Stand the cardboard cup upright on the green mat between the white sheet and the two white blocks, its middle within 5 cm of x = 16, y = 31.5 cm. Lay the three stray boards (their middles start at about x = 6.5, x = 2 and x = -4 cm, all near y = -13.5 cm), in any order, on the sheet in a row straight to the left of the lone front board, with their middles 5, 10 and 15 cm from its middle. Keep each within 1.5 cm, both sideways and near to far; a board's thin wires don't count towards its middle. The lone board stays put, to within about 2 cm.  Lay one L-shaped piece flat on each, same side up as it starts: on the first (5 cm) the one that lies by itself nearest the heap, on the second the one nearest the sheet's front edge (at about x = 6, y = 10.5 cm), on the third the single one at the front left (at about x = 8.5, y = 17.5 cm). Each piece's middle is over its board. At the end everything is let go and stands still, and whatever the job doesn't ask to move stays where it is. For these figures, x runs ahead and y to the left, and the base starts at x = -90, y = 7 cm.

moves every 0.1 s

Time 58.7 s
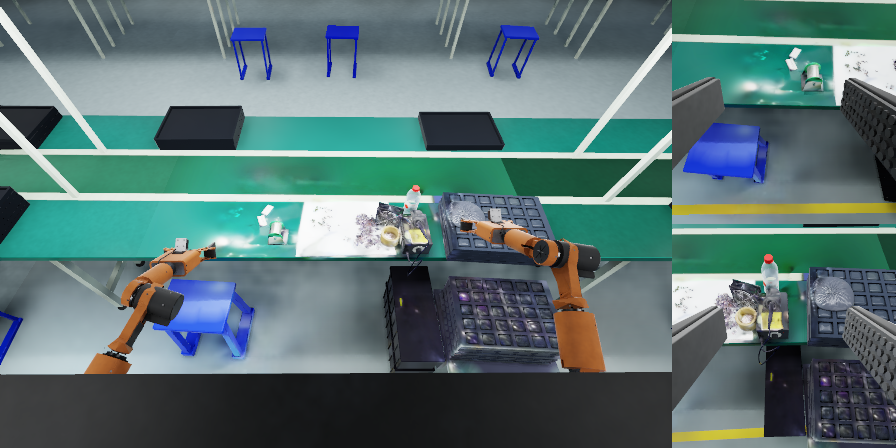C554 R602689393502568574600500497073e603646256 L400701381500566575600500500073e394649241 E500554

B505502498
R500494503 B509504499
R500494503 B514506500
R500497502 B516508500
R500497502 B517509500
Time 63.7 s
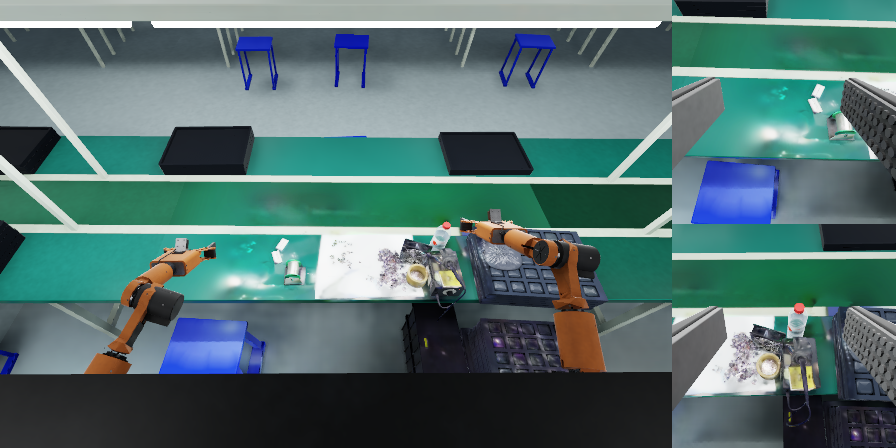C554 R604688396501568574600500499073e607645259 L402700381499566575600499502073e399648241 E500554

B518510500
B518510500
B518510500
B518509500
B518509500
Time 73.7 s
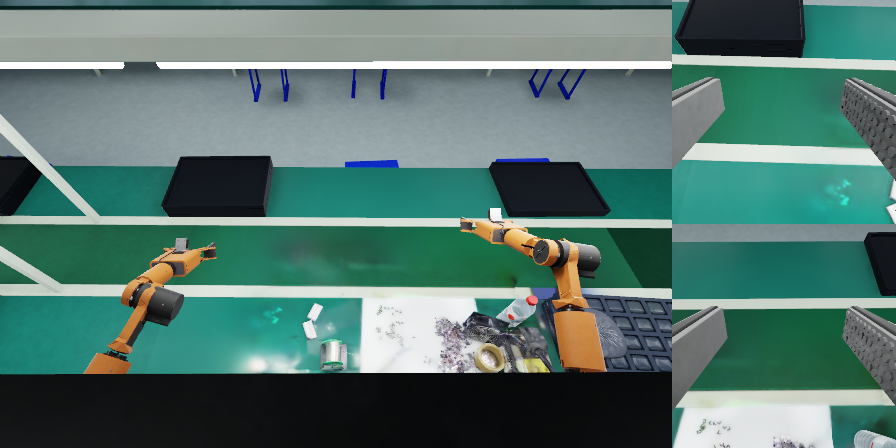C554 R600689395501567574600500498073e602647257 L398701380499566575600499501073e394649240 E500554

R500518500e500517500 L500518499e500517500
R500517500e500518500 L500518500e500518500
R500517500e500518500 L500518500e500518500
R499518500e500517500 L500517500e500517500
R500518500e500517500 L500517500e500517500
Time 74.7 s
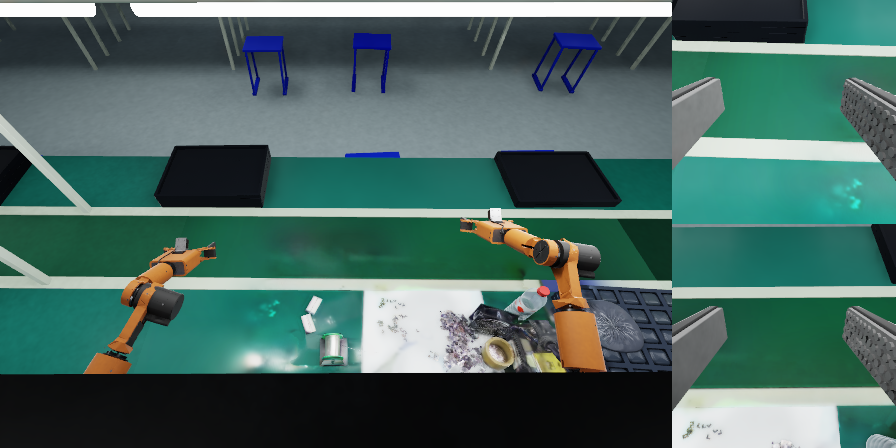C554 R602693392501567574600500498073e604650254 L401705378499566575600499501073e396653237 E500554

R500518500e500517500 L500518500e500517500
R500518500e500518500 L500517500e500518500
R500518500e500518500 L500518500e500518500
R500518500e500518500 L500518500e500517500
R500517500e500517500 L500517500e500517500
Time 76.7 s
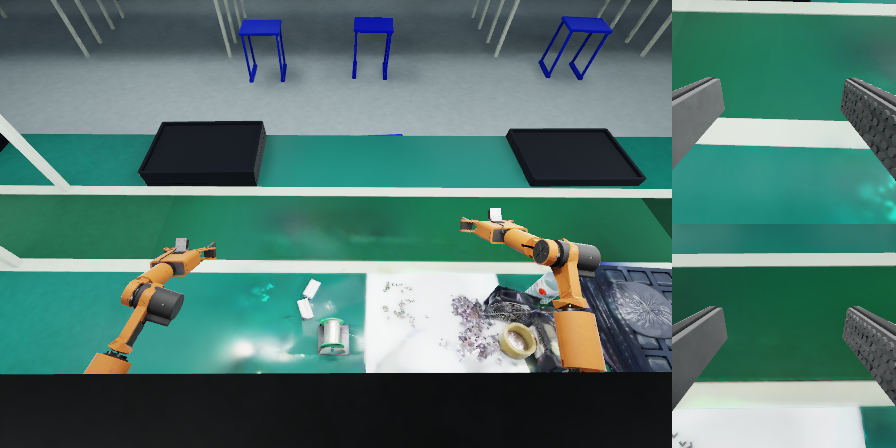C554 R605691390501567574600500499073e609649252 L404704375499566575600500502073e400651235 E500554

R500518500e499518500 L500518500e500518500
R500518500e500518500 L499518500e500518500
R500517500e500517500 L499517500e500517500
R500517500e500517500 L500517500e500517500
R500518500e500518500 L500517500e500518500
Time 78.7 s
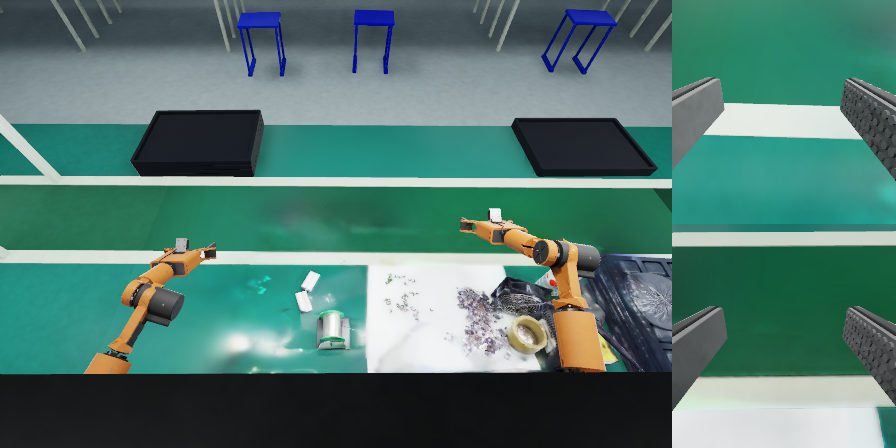C554 R602689395500568574600500500073e606645257 L400700378498566575600499503073e398648238 E500554

R500503499e500503500 L500502500e500503500
Re500501500 Le500501500
Re500501500 Le500501500
Re500501500 Le500501500
Re500501500 Le500501500
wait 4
R501501493499500500460
R503502486498500500460
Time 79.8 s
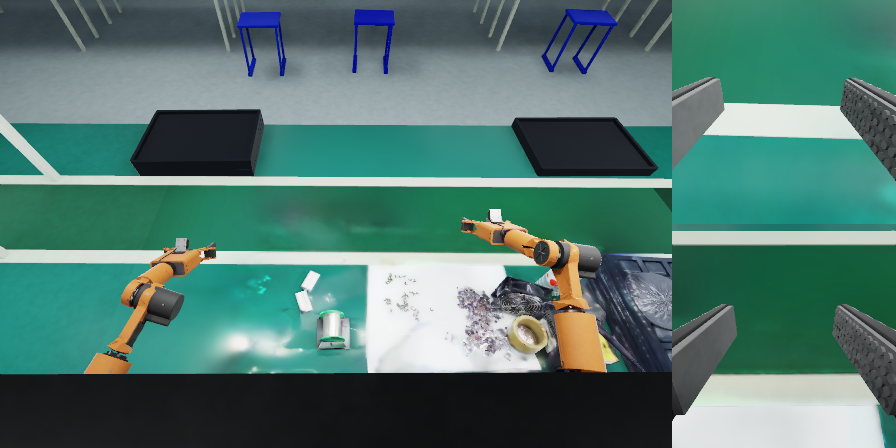C554 R601688394500568573600500500053e607646256 L400700378498566575600500503073e398648238 E500554

R505504470496500500470
R508505457493500500490
R510506447490499500500
R510507441487499500500
R511507439486499500500
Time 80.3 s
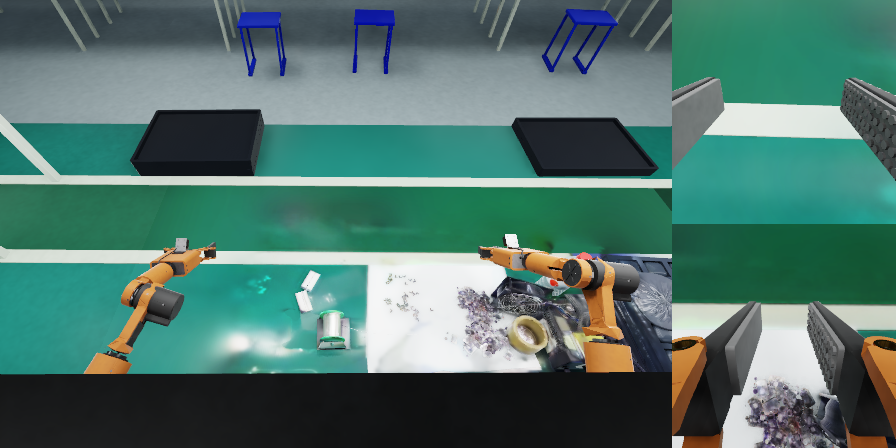C554 R606691368499580560600500502031e612646244 L400700378498566575600500503073e398648238 E500554

R511507439486499500500
R511507440486500500500
R510507439486499500500
R512511441487499500500
R514514444488500500500
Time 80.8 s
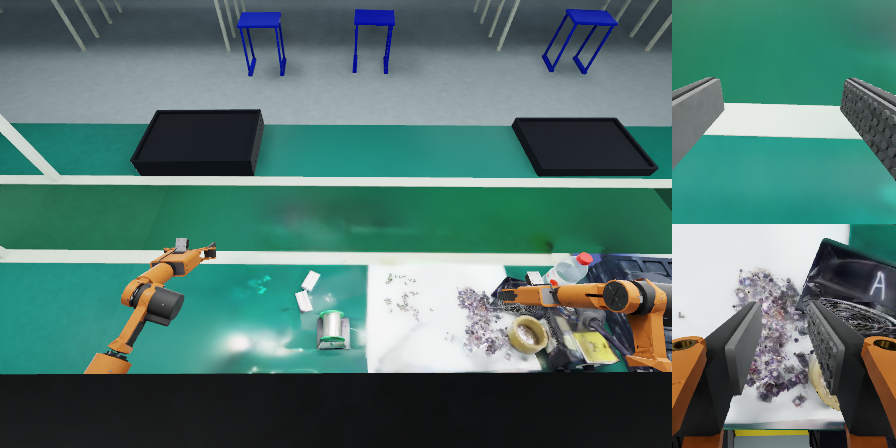C554 R613695335499592538600500503031e620644231 L400700378498566575600500503073e398648238 E500554

R515520454493500500500
R516526463497500500500
R513526473
R511523483
R508516490
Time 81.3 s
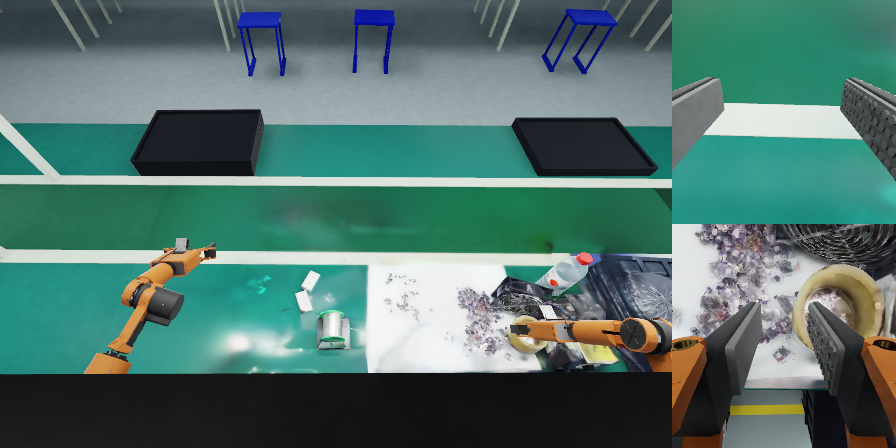C554 R620707320499594533600500502031e624641217 L400700378498566575600500503073e398648238 E500554

R504510494
R502505498
hold
hold
hold
R501505502
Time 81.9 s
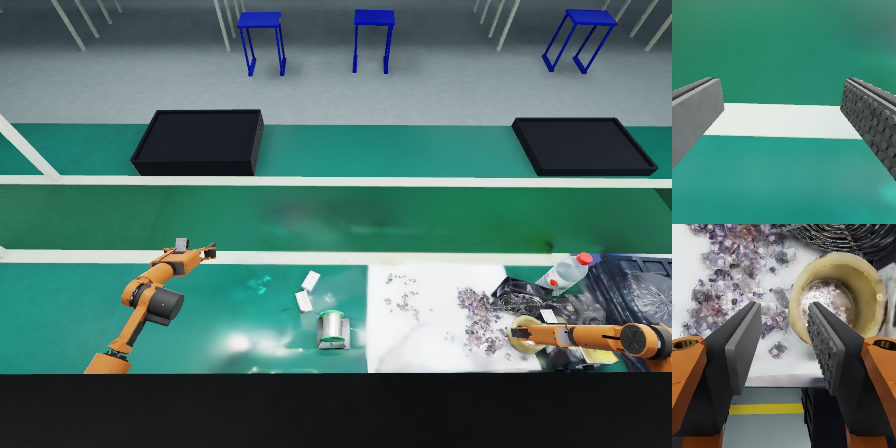C554 R621709319499594533600500502031e624640215 L400700378498566575600500503073e398648238 E500554

R502509505
R503516509
R504523511
R503523508
R501521505
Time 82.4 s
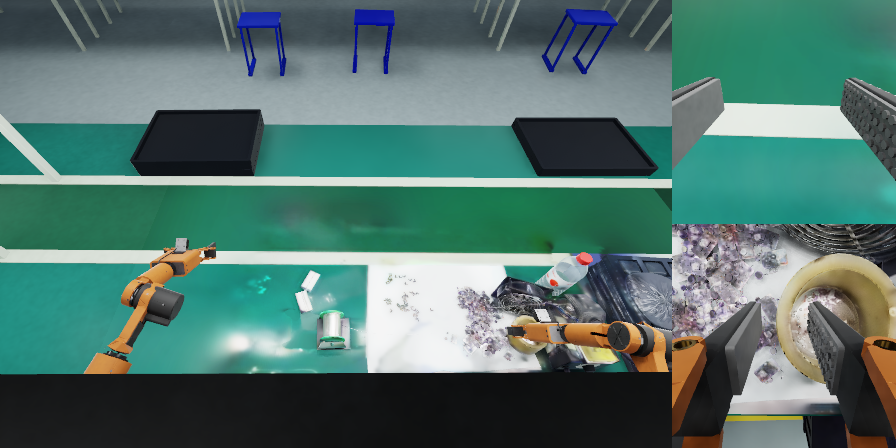C554 R623718324499594533600500502031e623641218 L400700378498566575600500503073e398648238 E500554

R500514503
R500509501
R500504501
hold
hold
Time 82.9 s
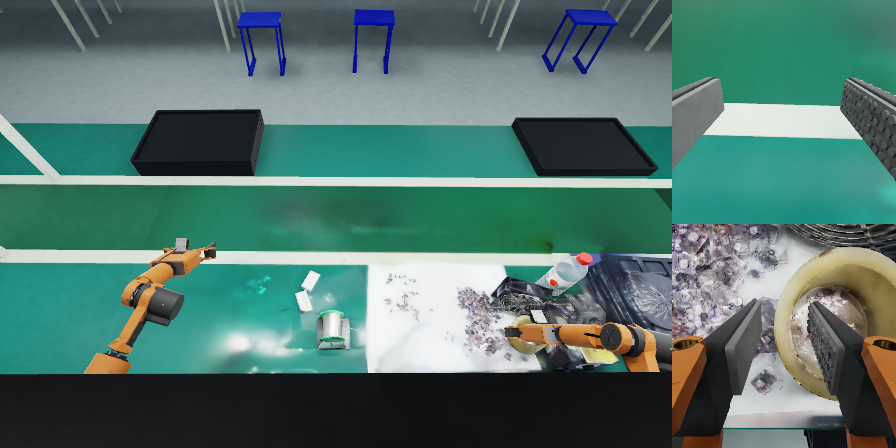C554 R623721324499594533600500502031e622642219 L400700378498566575600500503073e398648238 E500554

hold
R500501500500500499478
R500501500500499500478
R499500500500500500486
hold
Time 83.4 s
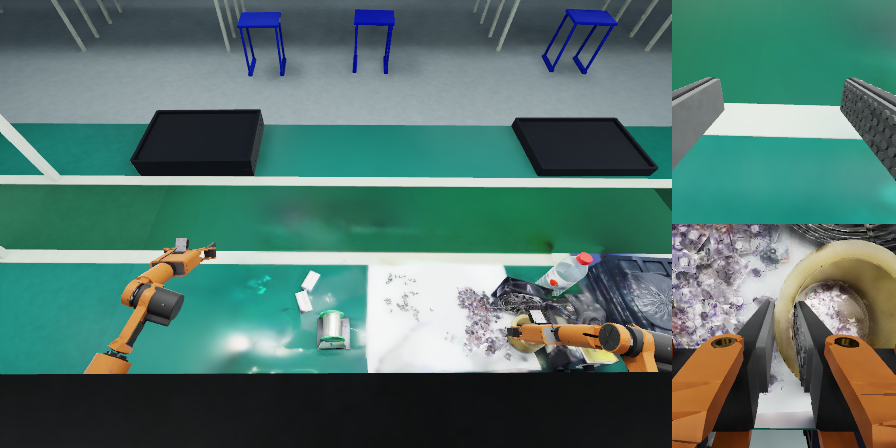C554 R623722324499594533600500502012e622642219 L400700378498566575600500503073e398648238 E500554

hold
hold
R500492500
R500484500
R494476500
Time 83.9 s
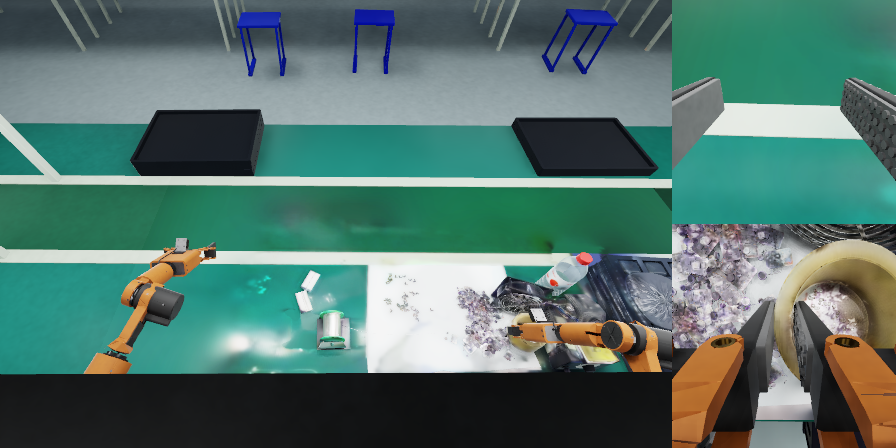C554 R622717324499594533600500503012e621642219 L400700378498566575600500503073e398648238 E500554

R488471501
R467482502500498500500
R449495503
R439499507500497500500
R434500511500496500500
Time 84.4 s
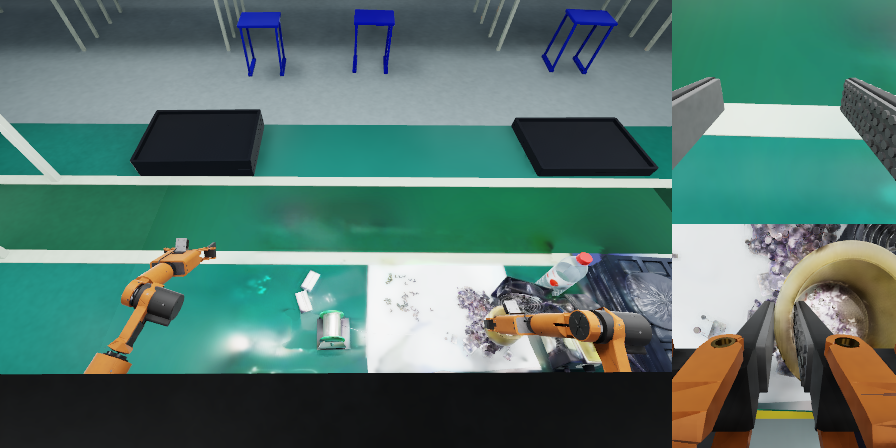C554 R600711326499594533600499506012e612645223 L400700378498566575600500503073e398648238 E500554

R434500515500496500500
R435499518500495501500
R437499521501495501500
R438500521501496500500
R437499522500496500500
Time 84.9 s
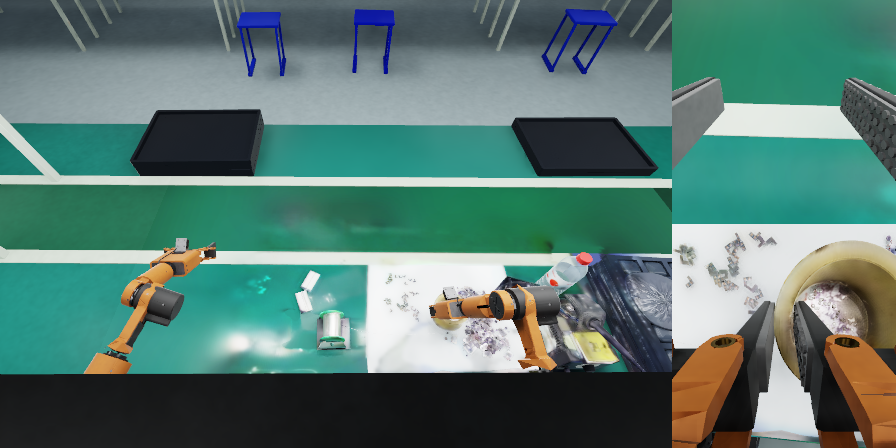C554 R566711335496594533599500514012e592648236 L400700378498566575600500503073e398648238 E500554

R436499523500495500500
R437499523500495500500
R438499522500495500500
R437499522500496500500
R437499523500496500500
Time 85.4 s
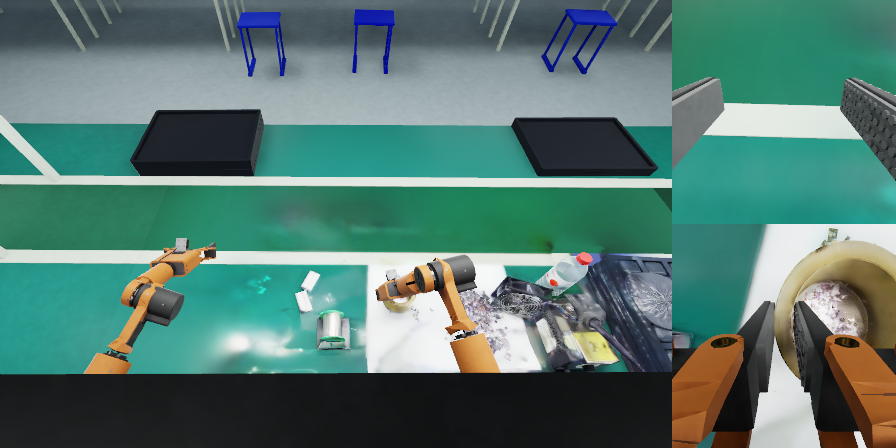C554 R532711346493595532597500522012e572645252 L400700378498566575600500503073e398648238 E500554

R437498523501496500500
R437498522501496500500e475484537
R442501520500496500500e480483539
R448504519500497500500
R464513513
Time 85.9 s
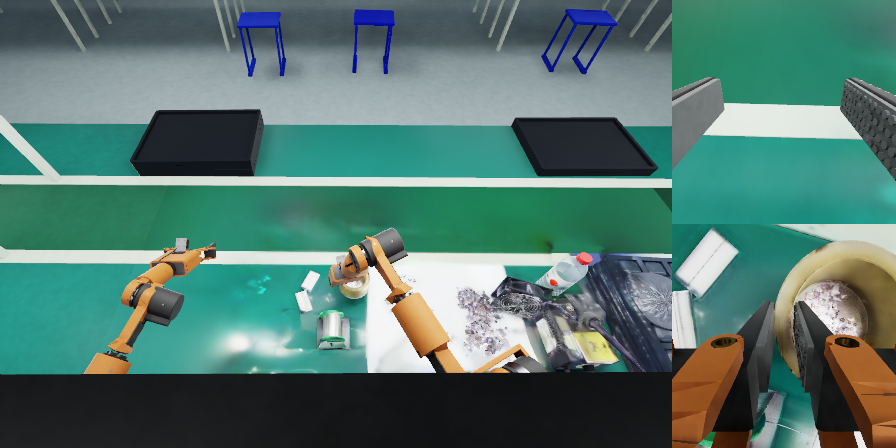C554 R501713356491594532596500528012e558636269 L400700378498566575600500503073e398648238 E500554

R479522507
R491518505e503497513
R497511501e508500510
R501505502
hold
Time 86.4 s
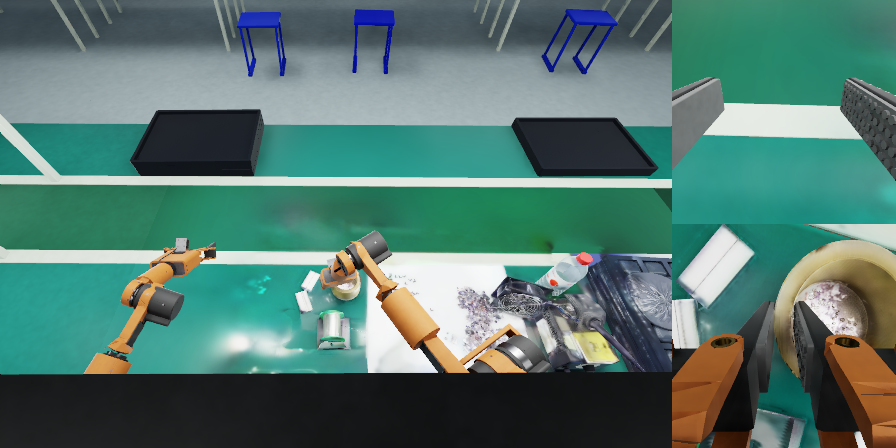C554 R498720357491594532596500528012e557634274 L400700378498566575600500503073e398648238 E500554

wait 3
R500501500
R500502500
R500503500
R500504500
R500504500e507501506
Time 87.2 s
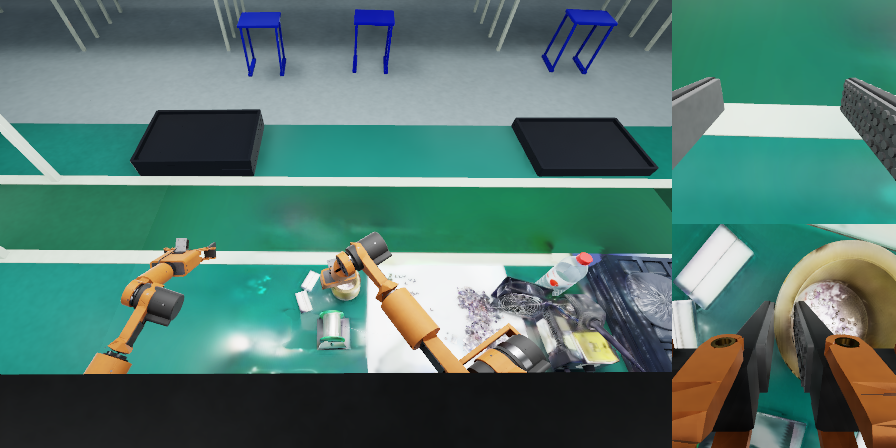C554 R497721358491594532596500528012e557634274 L400700378498566575600500503073e398648238 E500554

R500504500e509501508
R501504501
R500504500
R500503500
R500500500
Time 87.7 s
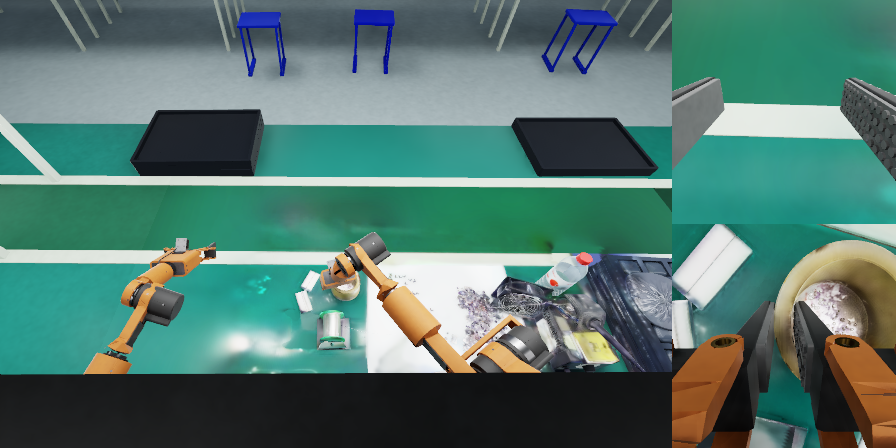C554 R498722358491594532596499528012e559634276 L400700378498566575600500503073e398648238 E500554

hold
hold
hold
R500500500500500500520
R500499500500500500520
R500499500500500500516
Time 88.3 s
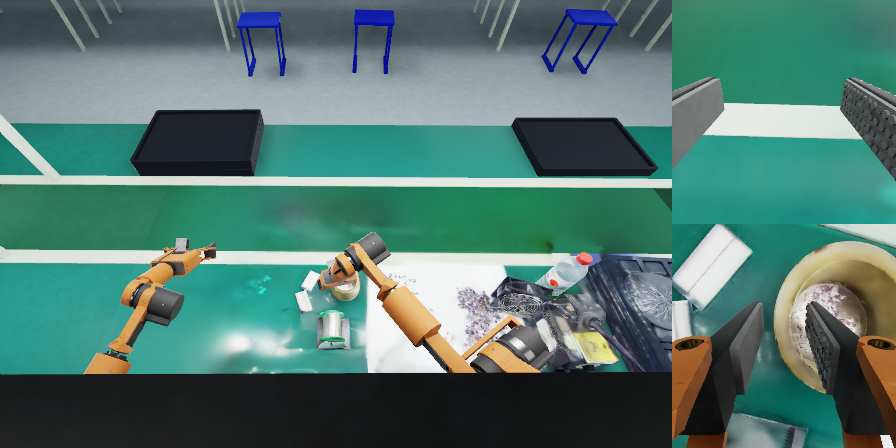C554 R498722358491594532596499528030e559634276 L400700378498566575600500503073e398648238 E500554

hold
R500492500e507501505
R500485500e508501507
R503476500
R505469499
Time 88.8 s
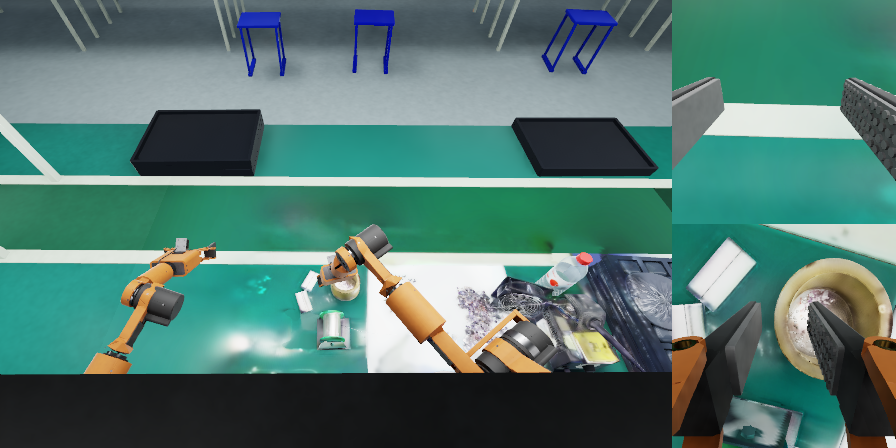C554 R498714358491594533596499528031e563635277 L400700378498566575600500503073e398648238 E500554

R519479496499503500500
R534492492498506501500
R548500488497509501500e535516489
R558505485496512501500e539516486
R561505486496514501500
